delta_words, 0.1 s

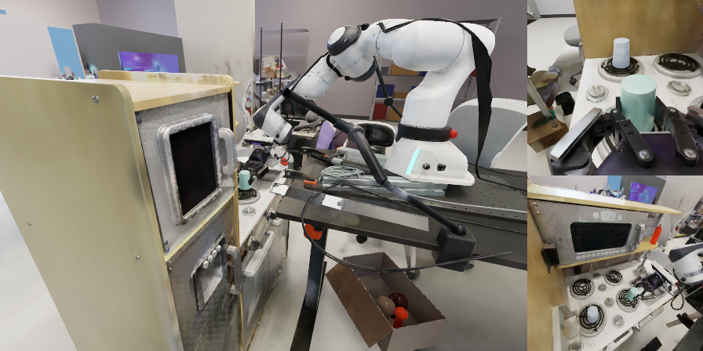R -73 397 871, -38 35 -86, -92 0 40, 45. Camera 469, 0 40 92, 100 0 0

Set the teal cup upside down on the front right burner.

R left 6 down 14 near 2 tipnear 4 cw 1 tipleft 1 close 41
